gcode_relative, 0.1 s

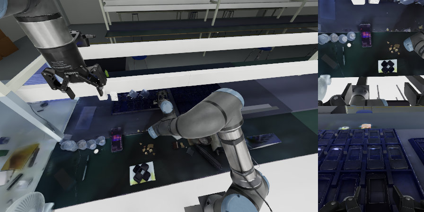R 779 -129 51, 80 1 -60, 0 -100 -1, 57. L 377 190 518, -1 0 -100, -1 -100 0, 88. Camera 54 0 786, 67 -11 -74, -16 -99 0

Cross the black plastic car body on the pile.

T1 G91 G1 X0.0 Y-0.3 Z-0.1 A0.0 B0.0 C0.0 S57.8
T2 G91 G1 X0.0 Y0.0 Z0.0 A0.0 B0.0 C0.0 S87.6
